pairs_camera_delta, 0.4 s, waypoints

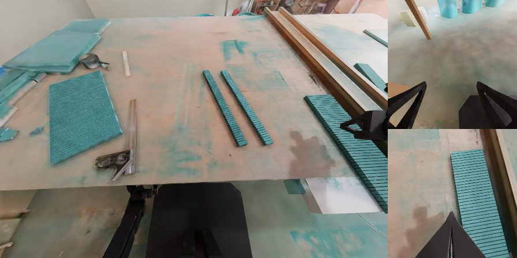R 446 -9 342, 7 -3 100, 100 8 -6, 0. L -270 283 660, -8 -47 88, 99 7 13, 100. Base. Camera 362, 0 -50 -87

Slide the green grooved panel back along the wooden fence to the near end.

R: position x=-1 y=+19 z=+12 rotation rx=+1.0 ry=-1.0 rz=-1.2 | L: position x=+0 y=+0 z=+0 grip=-1 | base forward=+0 left=+0 turn_left=+0.0
